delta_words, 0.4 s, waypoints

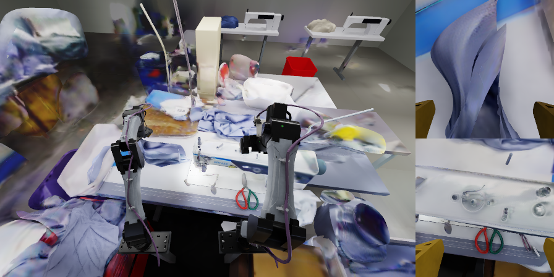R 202 509 401, 1 88 47, 100 -1 1, 93. L -403 752 642, -24 96 12, 51 2 86, 92. Camera 828, 0 75 66, 100 -1 0

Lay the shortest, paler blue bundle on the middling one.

R right 0 L left 58 up 63 near 55 tipaway 3 cw 15 tipleft 2 open 1
